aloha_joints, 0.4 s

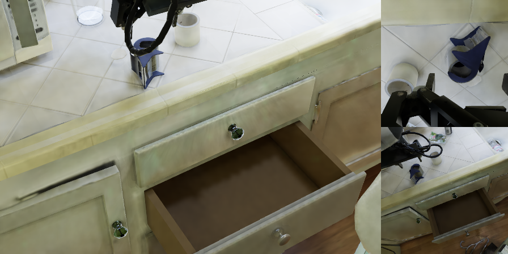R joints -23 8 4 -125 -2 146 11, 569 -208 110, 18 -8 -98, 49 87 2, 87. Camera 40 468 757, 37 -57 -73, -84 -55 0
[-0.410, 0.147, 0.062, -2.179, -0.035, 2.548, 0.189, 0.98]

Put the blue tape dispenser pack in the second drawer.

[-0.405, 0.172, 0.065, -2.125, -0.018, 2.491, 0.212, 0.98]
